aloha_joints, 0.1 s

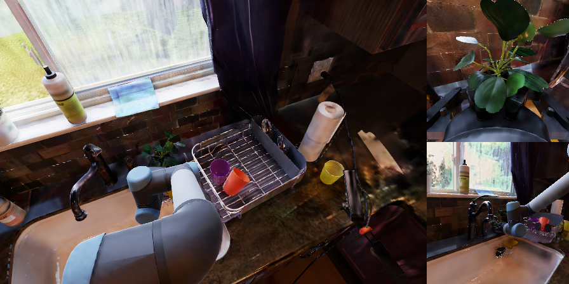R joints -188 -52 93 -25 106 -175, 756 -34 42, 88 -39 -27, -41 -91 -1, 71. Camera 151 -1 861, 58 -26 -77, -41 -91 0
[-3.275, -0.912, 1.632, -0.428, 1.848, -3.055, 0.84]

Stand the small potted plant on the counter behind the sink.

[-3.275, -0.902, 1.635, -0.442, 1.847, -3.056, 0.38]
